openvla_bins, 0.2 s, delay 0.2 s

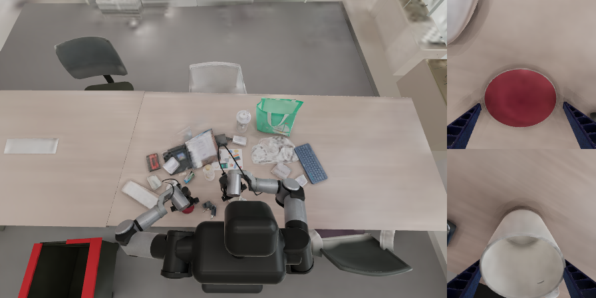R 63 275 1244, 0 36 93, 87 -47 18, 88. L -227 357 1299, 0 36 93, 94 -32 12, 102. Camera 1358, 0 -36 -93

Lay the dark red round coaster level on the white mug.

128 128 128 128 128 128 172 128 128 129 128 128 128 255
